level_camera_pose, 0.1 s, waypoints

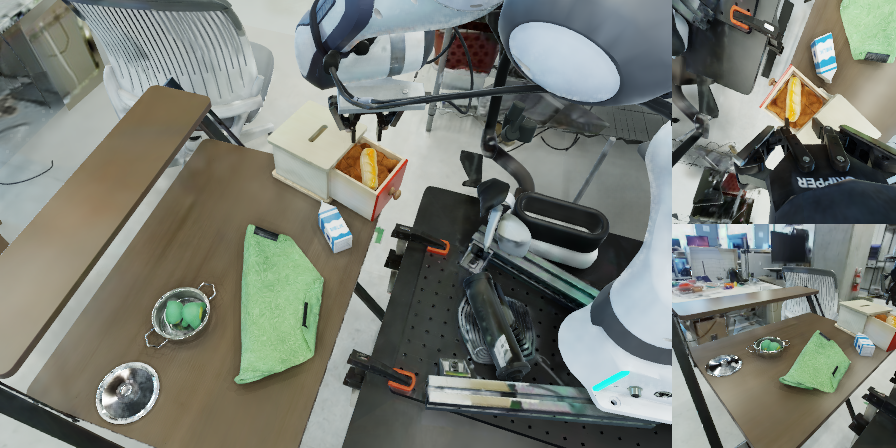R 57 643 686, 1 100 4, -100 2 -9, 45. Camera 794, 0 80 60, 100 0 0
R514661421501600504400502491045

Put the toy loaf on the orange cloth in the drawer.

R516655417500600500400500494045
